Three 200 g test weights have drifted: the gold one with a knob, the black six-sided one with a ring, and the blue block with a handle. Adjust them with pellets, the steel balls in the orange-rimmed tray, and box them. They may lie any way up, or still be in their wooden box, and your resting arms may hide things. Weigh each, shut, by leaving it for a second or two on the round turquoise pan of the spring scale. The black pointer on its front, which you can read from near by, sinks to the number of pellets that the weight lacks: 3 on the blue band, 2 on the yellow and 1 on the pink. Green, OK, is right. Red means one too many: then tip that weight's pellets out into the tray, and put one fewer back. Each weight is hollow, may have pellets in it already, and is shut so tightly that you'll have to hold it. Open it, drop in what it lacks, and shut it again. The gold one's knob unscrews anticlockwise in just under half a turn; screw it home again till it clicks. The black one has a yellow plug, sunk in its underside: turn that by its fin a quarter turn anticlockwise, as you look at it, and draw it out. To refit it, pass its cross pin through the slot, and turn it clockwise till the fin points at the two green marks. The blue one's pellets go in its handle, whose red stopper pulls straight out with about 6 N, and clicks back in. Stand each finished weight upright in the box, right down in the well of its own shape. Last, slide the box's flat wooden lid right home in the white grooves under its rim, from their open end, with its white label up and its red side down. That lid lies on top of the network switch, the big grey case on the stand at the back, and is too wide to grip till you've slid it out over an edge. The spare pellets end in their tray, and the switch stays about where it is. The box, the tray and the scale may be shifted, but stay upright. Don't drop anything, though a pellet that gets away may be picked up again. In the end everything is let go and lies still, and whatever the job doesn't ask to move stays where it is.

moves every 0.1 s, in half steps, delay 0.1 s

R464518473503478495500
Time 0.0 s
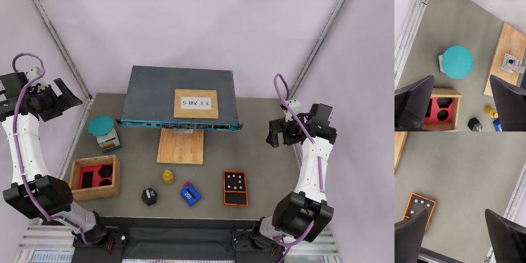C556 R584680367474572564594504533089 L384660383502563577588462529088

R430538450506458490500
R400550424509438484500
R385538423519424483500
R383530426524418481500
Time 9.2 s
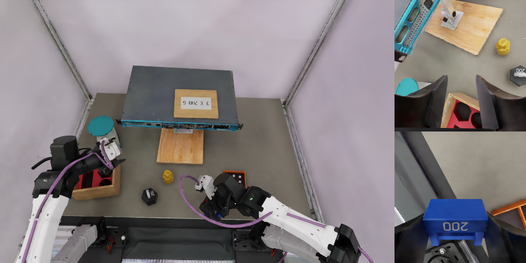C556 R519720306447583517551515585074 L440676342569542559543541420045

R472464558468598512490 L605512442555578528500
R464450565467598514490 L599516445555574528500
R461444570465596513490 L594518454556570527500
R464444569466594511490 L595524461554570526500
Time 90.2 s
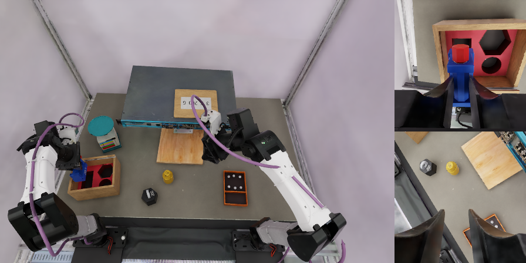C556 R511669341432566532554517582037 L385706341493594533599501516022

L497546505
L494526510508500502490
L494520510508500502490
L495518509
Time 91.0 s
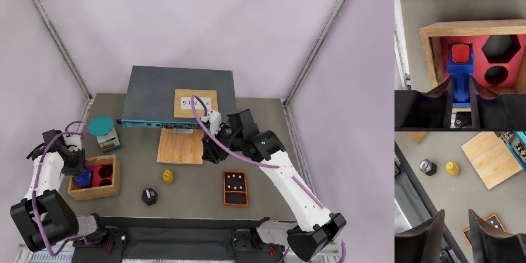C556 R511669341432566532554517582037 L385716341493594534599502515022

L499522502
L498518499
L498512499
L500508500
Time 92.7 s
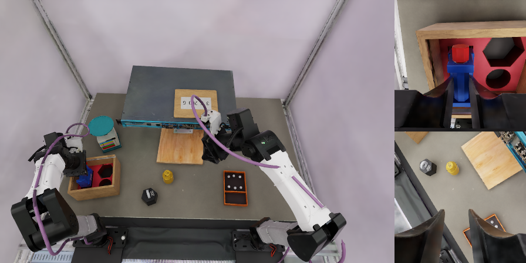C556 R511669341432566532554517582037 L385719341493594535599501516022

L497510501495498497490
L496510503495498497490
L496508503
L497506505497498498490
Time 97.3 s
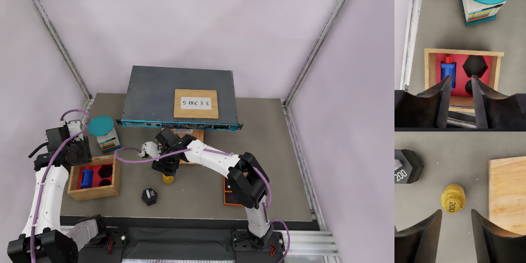C556 R472719347452587506512500599046 L394697350484577562597502523032

R506486494 L497464519513492501500
R502486497 L499464518513494501500
R502484497 L499464518512496500500
R499486497 L500468516511496501500
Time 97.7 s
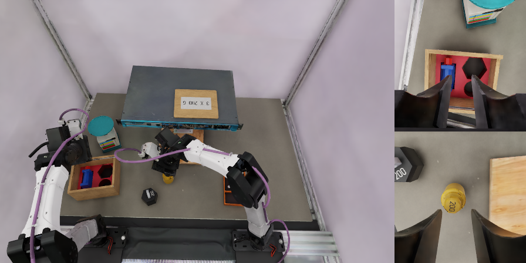C556 R472719347453588505511500599046 L393696351482576563597501526032

R498486499 L500476512509498500500
R499490497 L502492505
R499494497
R499494497 L499504497
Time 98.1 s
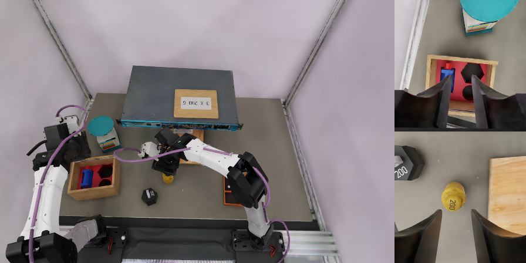C556 R472718347453588505510500599046 L393692353481572567596500527032

R498494499 L499504497
R498494499 L499504497
R498494499 L499504497
R498496499 L499504497
R497496501 L499504497
R499496502 L499504497
R497496501 L499504497
R499496502 L499504497
R500496500 L499504497
R498496499 L499504497
L501504498
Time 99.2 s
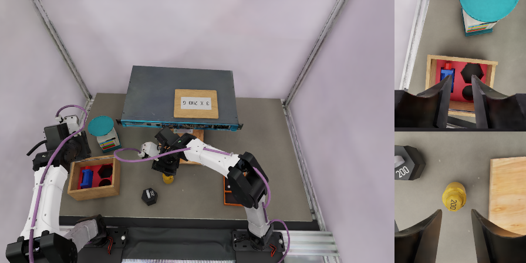C556 R472718346453588504510500600046 L393692353481572567596500527032

L501504498
L501504498
L499504497
R495512497500516500500 L499504497
R489520496500530500500 L501504498
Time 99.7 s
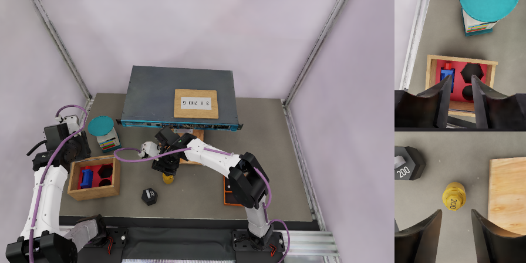C556 R472717346452588505510500599046 L393692353481572567596500527032

R490522497500532500500 L501504498
R497530498501526498500 L501504498
R504530505502520497500 L499504497
R507532508502516497500 L501504498
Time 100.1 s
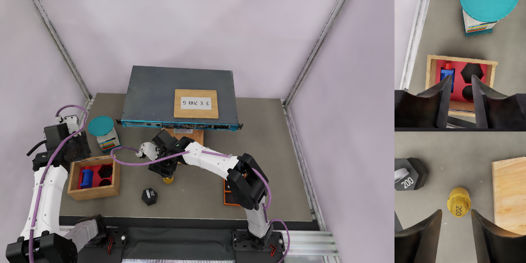C556 R469719345452587508519501598046 L393692353481572567596500527032

R505532507502514497500 L501504498
R504534505502512497500 L501504498
R505536503501510494500 L498504499
R506532501501508494500
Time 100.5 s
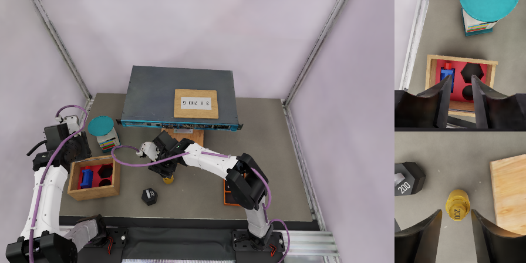C556 R469720346451587511524501597046 L393692353481572567596500527032

R508530502501508494500
R510530503501506494500
R511530501499506493500
R511530501499506493500
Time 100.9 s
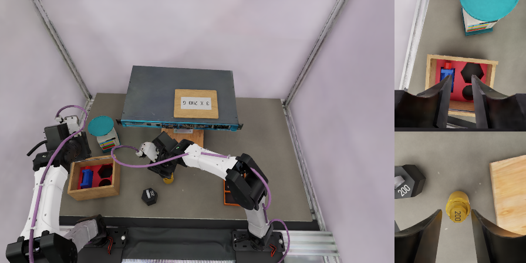C556 R468720346451586512525501597046 L393692353481572566596500527032

R512528502499506493500
R512528500499504493500
R509522500499502493500
R504516500
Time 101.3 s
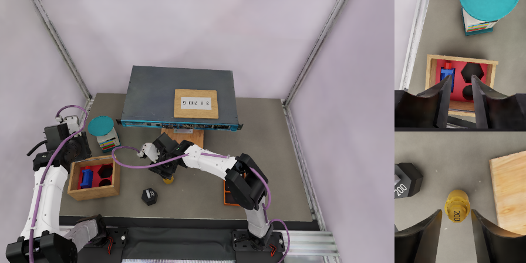C556 R470722346452587513527500596046 L393692353481572566596500527032

R500512500
R498510499
R498508499
hold
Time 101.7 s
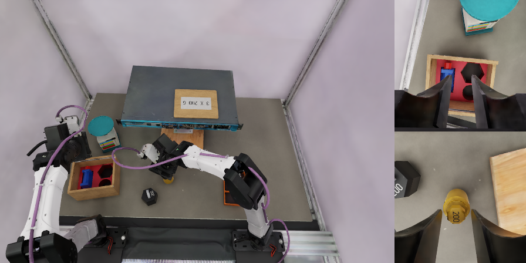C556 R470724346454588513527500596046 L393692353481572566596500527032

R499496502
R497494501
R497494501
R497494501
R499494502
R499494502
R497494501
R497494501
R499494502
R497494501
R497494501
R499494502
R500496500
hold
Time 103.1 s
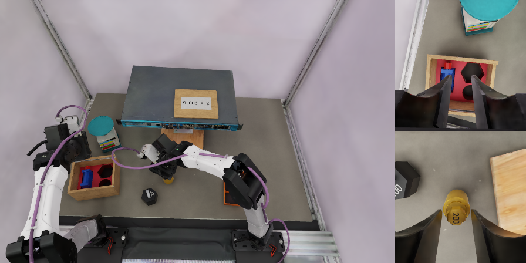C556 R470724346454588513527500596046 L393692353481572566596500527032

hold
hold
R501500498500500500460
R501500498500500500460
R501500498500500500466
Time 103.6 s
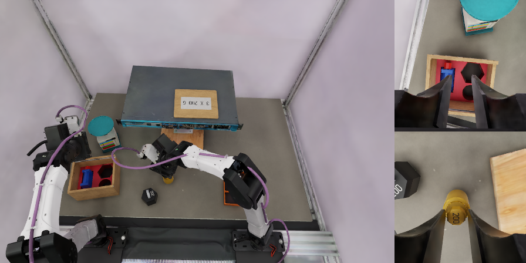C556 R470724346454588513527500596030 L393692353481572566596500527032

R501500498500500500475
R501500498500500500475
R501500498500500500475
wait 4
R508474498499502502490 L539486483511522497539
R515448497497502505490 L580474467524542493539
